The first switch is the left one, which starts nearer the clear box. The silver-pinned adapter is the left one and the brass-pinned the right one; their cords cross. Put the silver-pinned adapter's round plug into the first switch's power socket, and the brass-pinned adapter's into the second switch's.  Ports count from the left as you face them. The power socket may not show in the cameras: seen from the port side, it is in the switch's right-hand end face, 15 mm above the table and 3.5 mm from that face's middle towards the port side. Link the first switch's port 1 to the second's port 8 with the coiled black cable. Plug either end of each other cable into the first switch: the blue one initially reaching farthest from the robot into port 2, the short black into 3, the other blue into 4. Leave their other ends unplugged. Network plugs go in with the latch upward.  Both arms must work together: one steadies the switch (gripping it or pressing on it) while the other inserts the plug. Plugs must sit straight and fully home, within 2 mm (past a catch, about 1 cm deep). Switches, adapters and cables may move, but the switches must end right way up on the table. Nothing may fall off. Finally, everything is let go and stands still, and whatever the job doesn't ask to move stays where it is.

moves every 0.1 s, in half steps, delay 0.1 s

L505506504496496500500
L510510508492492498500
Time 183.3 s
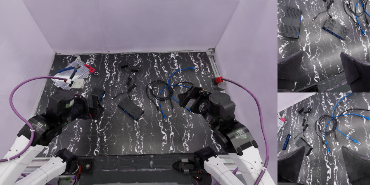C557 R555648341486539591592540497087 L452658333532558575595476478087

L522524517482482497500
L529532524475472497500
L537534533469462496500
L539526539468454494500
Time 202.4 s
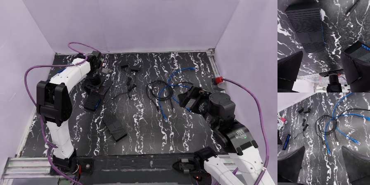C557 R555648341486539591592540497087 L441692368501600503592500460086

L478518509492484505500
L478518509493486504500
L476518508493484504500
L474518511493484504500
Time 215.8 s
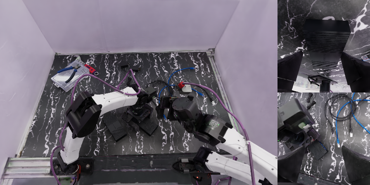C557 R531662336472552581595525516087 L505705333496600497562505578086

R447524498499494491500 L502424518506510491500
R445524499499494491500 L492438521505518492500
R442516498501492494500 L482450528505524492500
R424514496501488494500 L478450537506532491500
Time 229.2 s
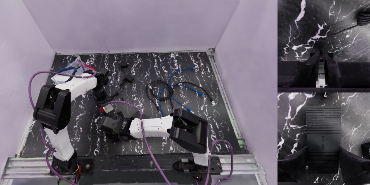C557 R470706326464578551581499558066 L454706350497600495586505550007

R547554478487498475490 L499492503508484495494
R547554478487498475490 L498492501507486496494
R547554478487498475490 L500488500507488496494
R546554479488498477490 L501486497507488496494
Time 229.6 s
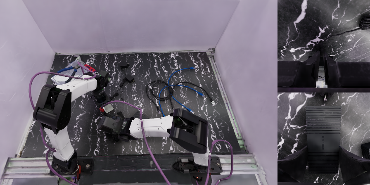C557 R470706326464578551581499558066 L454708350498600496584504554007

R546554479488498477490 L501484497505490497494
R546554479488498477490 L501478497505490497494
R547554478487498475490 L501476502507490496494
R547554478487498475490 L500476500507492496494
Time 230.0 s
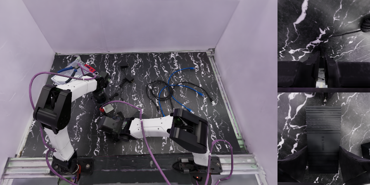C557 R470706326464578551581499558066 L454709349498600496584504555007

R547554478487498475490 L500476500507492496494
R547554478487498475490 L500476500505492497494
R546554479488498477490 L500478500505492497494
R546554479488498477490 L499486498502494499494
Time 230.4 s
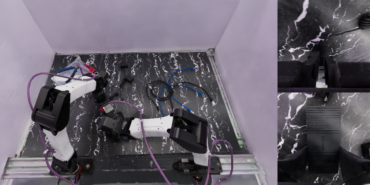C557 R470706326464578551581499558066 L454707350499600499583502556007

R546554479488498477490 L498496497
R547554478487498475490 L496502493
R547554478487498475490 L496504493
R547554478487498475490 L497504495
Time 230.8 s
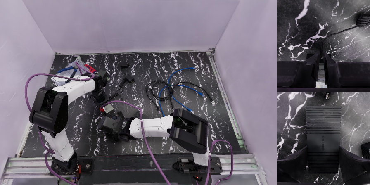C557 R470706326464578551581499558066 L455706350499600501582500558007

R546554479487498475490 L498502497
R546554479488498477490 L498504497
R546554479488498477490 L499502498
R546554479488498477490
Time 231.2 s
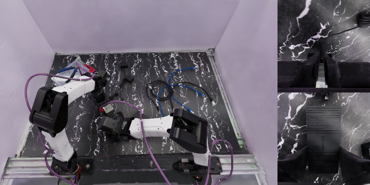C557 R470706326464578552581499558066 L454706350499600500581501558007

R547554478487498475490
R547554478487498475490
R547554478487498475490
R546554479487498475490 L499504498
R546554479488498477490 L498506497500496500494
R546554479488498477490 L500508496
R546554479488498477490 L500508496
R547554478487498475490 L503506498
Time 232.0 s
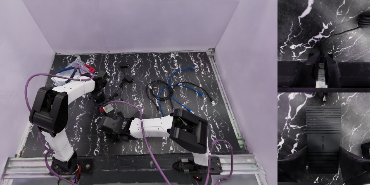C557 R470706326464578552581499558066 L454706349499600498581502559007

R547554478487498475490 L504502500
R547554478487498475490 L507502500
R546554479487498475490 L507500500
R546554479488498477490 L510498501
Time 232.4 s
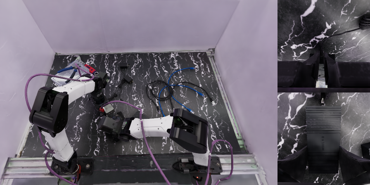C557 R470706326464578552581499558066 L454707347498600497580503559007

R546554479488498477490 L513498501
R546554479488498477490 L512496504506502499494
R547554478487498475490 L512494504506502499494
R547554478487498475490 L512494504506502499494
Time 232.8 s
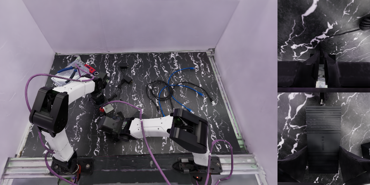C557 R470706326464578552581499558066 L453707347498600496580504560007

R547554478487498475490 L512494504506502499494
R546554479487498475490 L512494504506502499494
R546554479488498477490 L510494505506502499494
R546554479488498477490 L508494505506502499494
R546554479488498477490 L503496505
R547554478487498475490 L500496504
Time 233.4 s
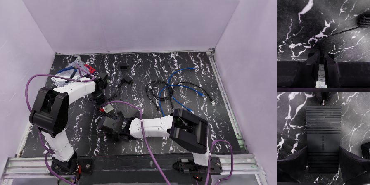C557 R470706326464578552581499558066 L455707347499600498580502560007

R547554478487498475490
R547554478487498475490
R546554479487498475490
R546554479488498477490
R546554479488498477490 L502500499
R546554479488498477490 L503500498
R547554478487498475490 L506502494
R547554478487498475490 L505500492
R547554478487498475490 L506500491
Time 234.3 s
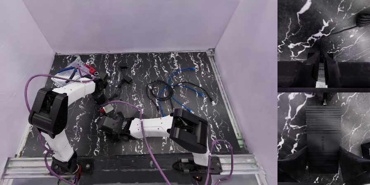C557 R470706326464578552581499558066 L455707347499600499580501559007

R546554479487498475490 L506500491
R542552481488498477490 L509498485496498498494
R540550482489498479490 L510500478493498497494
R535546488491498482490 L513498464488500496494
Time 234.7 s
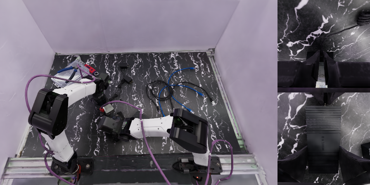C557 R470706326464578552581499558066 L456707346499600499580501559007

R532542492492500484490 L517498447481502493494
R527538497496500486490 L523496431474502493494
R521534503497502488490 L527496415466504491494
R516528507499502491490 L527494408462504488494
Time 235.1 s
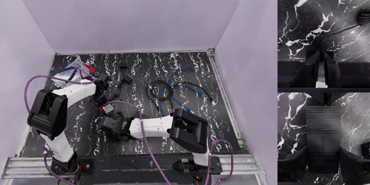C557 R470706326464578552581499558066 L457707345499600500580500560007

R512524511500504493490 L526492406459504488494
R512526511500504493490 L526492406459502488494
R512526511500504493490 L526492406459502488494
R522532501495500489490 L516496436471502492494
R528540492493500485490 L511498460483500496494
R533542489491498482490 L508500471486500497494
R529538489492498484490 L501500487493498500494
R527534490493498485490 L498500501499498503494
R526532489493498485490 L495500510505498504494
R524528490494498487490 L493500519508496505494
R522528491494498487490 L492500524509496504494
R518522491495498489490 L493500516507498503494
R515518493495498492490 L496500509504498502494
R513514494496498493490 L499500503501500502494
R510510496497500495490 L501500497498500501494
R505504497498500497490 L503500493496500500494
R505504497 L503500493
R506504499 L502500496
R506506499
R505506497
R506506499
R505506497
R505506497
R503504498
R505504497
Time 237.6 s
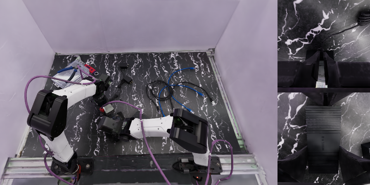C557 R470706326464578552582499558066 L457707345499600500580500560007

R503504498
R503504498
R504504500
R504504500
R503504498
R503504498
R502504499
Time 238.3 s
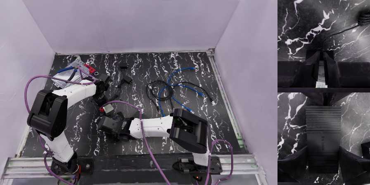C557 R470706326465578552582499558066 L457707345499600500580501561007

hold
R502504499
hold
hold
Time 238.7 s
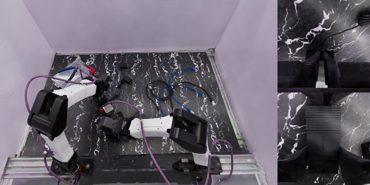C557 R470706326465578551582499558066 L457707345499600499580501561007

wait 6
R502500499500500500521 L498500501500500500522
R502496499500500500521 L498500504500500500522
R505480492500500500520 L495500508500500500520
R504462488 L495502515
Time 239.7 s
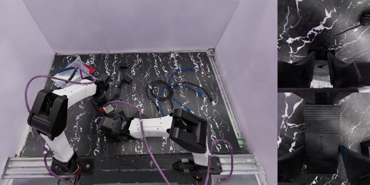C557 R471707325467579551582497557084 L457706344498600498580503560027

R512436474 L495492522
R519412462 L491484527
R516402462503498508500 L490480530506500499500
R520388471506498513500 L499470540506494499500
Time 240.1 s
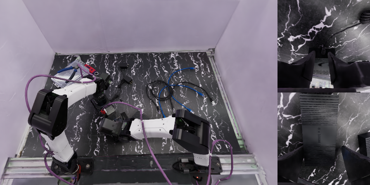C557 R475705321471582549581494558085 L457704345498600497580503560028

R525380484507498519500 L508462547506490499500
R540400503507494519500 L530468564506482499500
R554424518507488519500 L544482574504474500500
R556450529506484517500 L552498571503470501500
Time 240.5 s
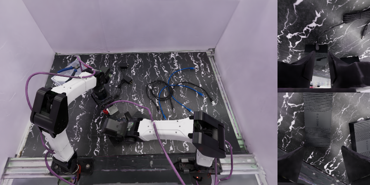C557 R481695317469582548579494561085 L459698351499600499579502562028

R555466543506482517500 L557508568500468500500
R546466554509478522500 L561508568503466501500
R537464555510474527500 L561504571504466500500
R509456544513478528500 L543504553504472500500
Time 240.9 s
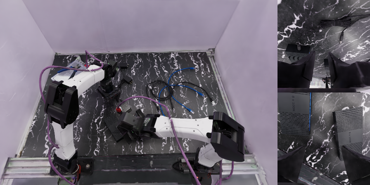C557 R497697321470585542575494566085 L467698361499600497571503571028

R498454542514478529500 L529506539504476500500
R491456539515478528500 L517506527503480501500
R500462538514480526500 L518504529504484500500
R500458542516484525500 L517504532506486499500
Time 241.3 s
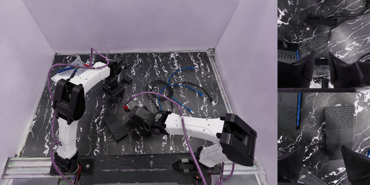C557 R504698324465586538570497572085 L472698366498600497565503576028

R491454539516486525500 L514506526506488499500
R482454532518486524500 L512506523504490500500
R482456532518488524500 L509506522506492499500
R482458532518490524500 L508506521506492499500
